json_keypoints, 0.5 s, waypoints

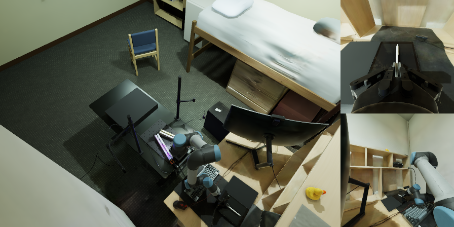R 631 -97 51, 80 6 -60, 7 -100 0, 9. Camera 489 -639 1871, -38 40 -83, 73 69 0
{"arm": {"points": [535.7, -103.7, 123.3, 630.3, -82.3, 51.1, 632.4, -111.3, 51.2]}}

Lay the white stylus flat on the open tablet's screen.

{"arm": {"points": [535.6, -103.7, 120.0, 630.5, -85.4, 48.0, 632.2, -108.2, 48.1]}}
